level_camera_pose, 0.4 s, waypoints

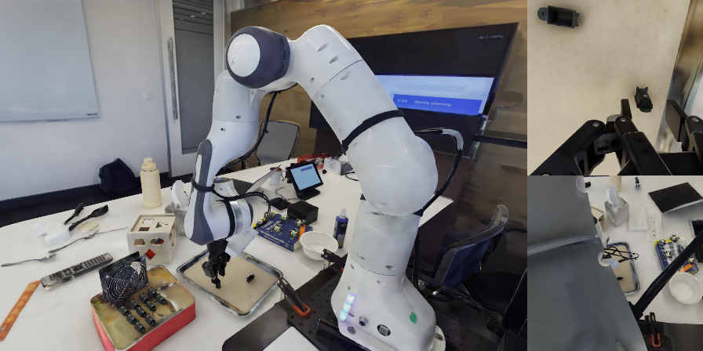R -115 614 678, 0 100 -1, -43 -1 -90, 37. Camera 664, 2 35 94, 100 -6 0
R471653420500600499457499410037

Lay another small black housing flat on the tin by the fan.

R471658420500600499457499410038
